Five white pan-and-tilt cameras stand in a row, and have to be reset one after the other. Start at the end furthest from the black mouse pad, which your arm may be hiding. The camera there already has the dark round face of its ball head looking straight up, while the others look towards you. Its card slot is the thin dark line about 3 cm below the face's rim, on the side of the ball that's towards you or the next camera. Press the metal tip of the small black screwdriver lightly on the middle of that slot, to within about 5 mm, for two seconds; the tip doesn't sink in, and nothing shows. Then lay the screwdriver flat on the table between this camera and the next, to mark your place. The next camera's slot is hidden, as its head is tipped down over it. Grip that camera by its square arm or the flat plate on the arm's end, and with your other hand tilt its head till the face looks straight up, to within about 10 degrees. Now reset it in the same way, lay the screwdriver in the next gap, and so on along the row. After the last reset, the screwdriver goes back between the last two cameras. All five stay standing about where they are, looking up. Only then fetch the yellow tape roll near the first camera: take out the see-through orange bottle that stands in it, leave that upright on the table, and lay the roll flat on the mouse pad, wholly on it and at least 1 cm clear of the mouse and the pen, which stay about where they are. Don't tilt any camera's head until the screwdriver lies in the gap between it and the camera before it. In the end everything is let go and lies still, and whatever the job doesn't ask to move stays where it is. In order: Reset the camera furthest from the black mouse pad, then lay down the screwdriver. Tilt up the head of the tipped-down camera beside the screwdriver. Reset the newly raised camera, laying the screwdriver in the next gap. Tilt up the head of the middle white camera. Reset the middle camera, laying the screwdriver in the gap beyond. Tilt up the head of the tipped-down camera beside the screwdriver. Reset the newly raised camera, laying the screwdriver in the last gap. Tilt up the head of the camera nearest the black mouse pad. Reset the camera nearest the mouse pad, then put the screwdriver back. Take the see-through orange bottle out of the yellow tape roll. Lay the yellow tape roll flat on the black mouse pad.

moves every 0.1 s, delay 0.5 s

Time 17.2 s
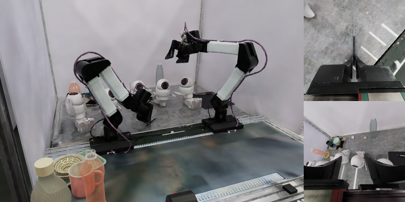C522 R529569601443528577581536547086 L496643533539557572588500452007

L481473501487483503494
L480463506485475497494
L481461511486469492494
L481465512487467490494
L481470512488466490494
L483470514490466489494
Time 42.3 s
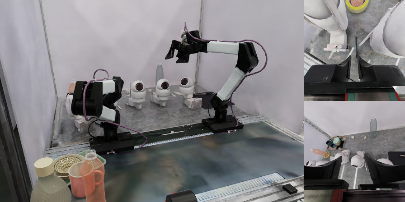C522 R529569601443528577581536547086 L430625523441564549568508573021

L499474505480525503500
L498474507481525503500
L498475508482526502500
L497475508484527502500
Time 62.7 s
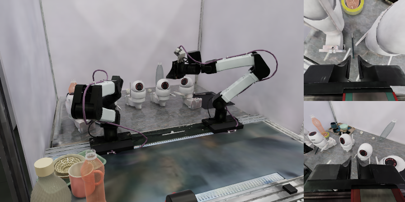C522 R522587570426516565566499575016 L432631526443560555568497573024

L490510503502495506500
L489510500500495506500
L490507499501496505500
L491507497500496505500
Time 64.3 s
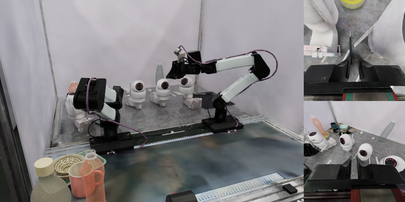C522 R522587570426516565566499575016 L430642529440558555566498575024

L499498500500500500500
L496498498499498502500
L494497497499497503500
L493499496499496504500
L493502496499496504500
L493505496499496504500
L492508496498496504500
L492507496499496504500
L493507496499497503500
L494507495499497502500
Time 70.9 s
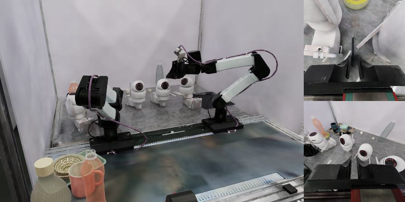C522 R522587570426516565566499575016 L428643528436557552563500577019

L500501498499500500494
L501494493496501501494
L501488487493502501494
L501480485493505501494
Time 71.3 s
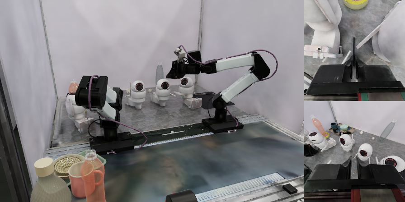C522 R522587570426516565566499575016 L428643528436556553564500577007

L502472488494508501494
L501463492498507500494
L499460492500504501494
L499460491
L501461491
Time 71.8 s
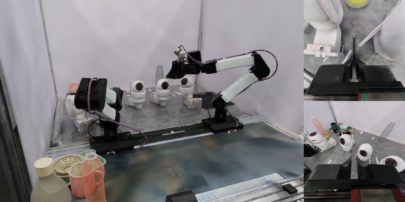C522 R522587570426516565566499575016 L428642525437558551564502577007

L504460488498498500494
L505457485499495499494
L510458483500494496494
L514461482500494494494
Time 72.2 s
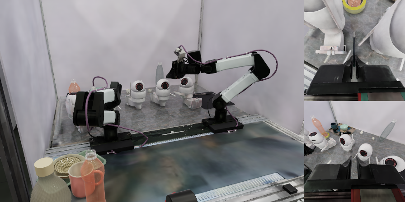C522 R522587570426516565566499575016 L429632524440558556568500573007

L519472476498493489494
L520481471496491485494
L524480473494489481494
L530476478494488477494
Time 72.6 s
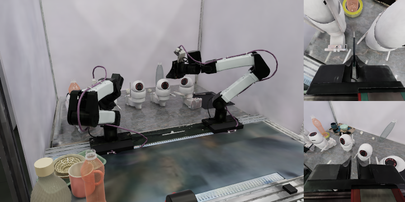C522 R522587570426516565566499575016 L433621522444561556571499571007

L538475494497489478494
L544479508500492479494
L540487515503493486494
L535489520507493491494
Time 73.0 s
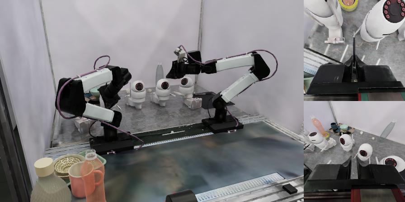C522 R522587570426516565566499575016 L442615516453570554571493570007

L530481521509498501494
L526473520510503509494
L518468522511506514494
L509469521512508516494
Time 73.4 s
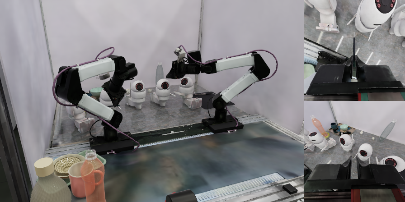C522 R522587570426516565566499575016 L453610516464580548565484575007

L494476517510504513494
L484481514509501509494
L484483510507500506494
L487485508506500505494
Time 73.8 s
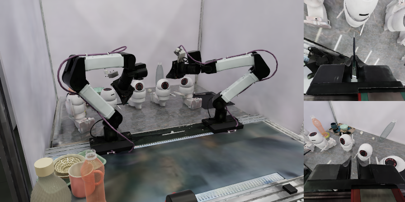C522 R522587570426516565566499575016 L465607521463576553570485570007

L491488506505500505494
L493489505504500505494
L493489505504500505494
L493489505504500504494
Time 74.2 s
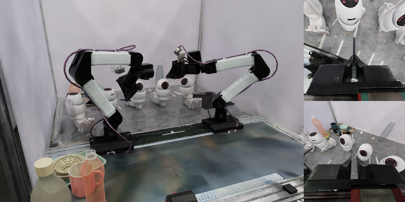C522 R522587570426516565566499575016 L464605524460572557572487568007

L494490505504500504494
L496492503503500502494
L498495502
L499498501
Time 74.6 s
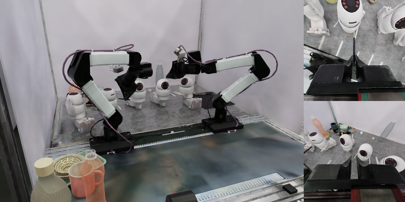C522 R522587570426516565566499575016 L463604524459571558572486568007

hold
hold
hold
L499501500
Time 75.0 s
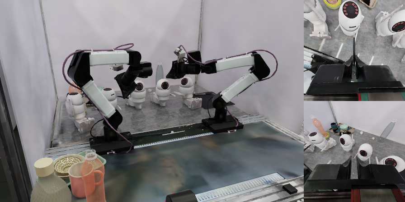C522 R522587570426516565566499575016 L462601525457567560573486567007

L497501500
L495502500
L495503500
L494503501
L495504502
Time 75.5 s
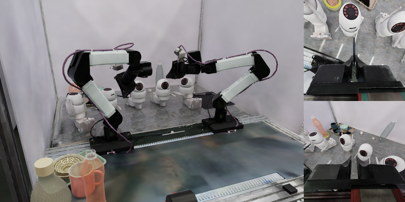C522 R522587570426516565566499575016 L462601525457567560573486567007

L496505503
L497506503
L499507502
L501508501
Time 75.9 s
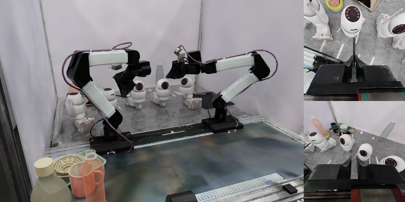C522 R522587570426516565566499575016 L459600525456567560572487568007

L502508501
L502508501
L502507501
L501505500
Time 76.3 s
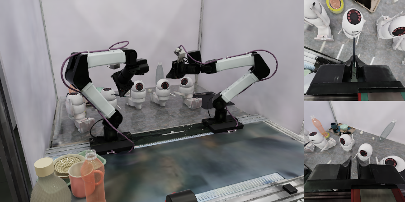C522 R522587570426516565566499575016 L457600526456567560572487568007

L501503500
hold
hold
L502501499
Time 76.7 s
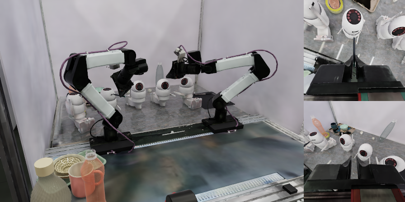C522 R522587570426516565566499575016 L458601526457567561573486567007

L504501498
L506502498
L507502498
L507502498
L507501497
L505500497
L503499497
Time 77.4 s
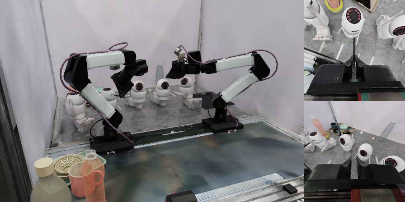C522 R522587570426516565566499575016 L458601526457567560572486568007

L500498497
L500498497
L500498497
L500498497
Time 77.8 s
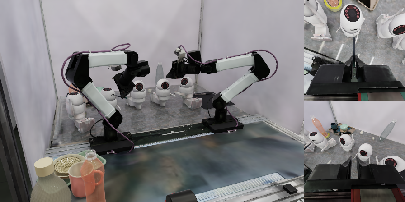C522 R522587570426516565566499575016 L460602527457567560572486568007

L499498497
L499498498
L500498499
L501498500
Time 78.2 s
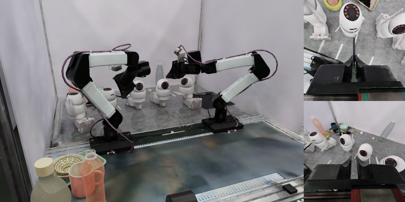C522 R522587570426516565566499575016 L460602526457567560572485568007

L502498501
L502498501
L502498501
L501498501
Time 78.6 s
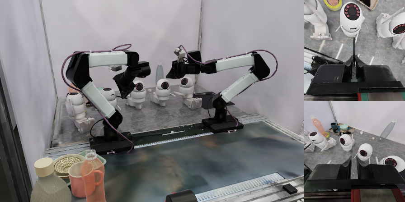C522 R522587570426516565566499575016 L460602526456567560572486568007

hold
hold
hold
hold
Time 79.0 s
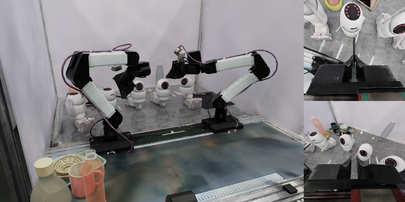C522 R522587570426516565566499575016 L460602526457567560572486568007

L499501501
L498502502
L497502503
L496502503
L496503505
L496503505
L498503504
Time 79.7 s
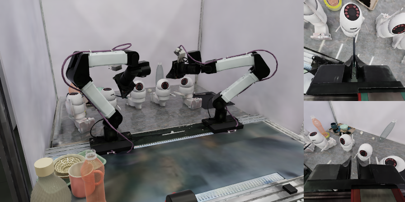C522 R522587570426516565566499575016 L460602526457567560572486568007

L499504503
L500505502
L500505502
L500506501
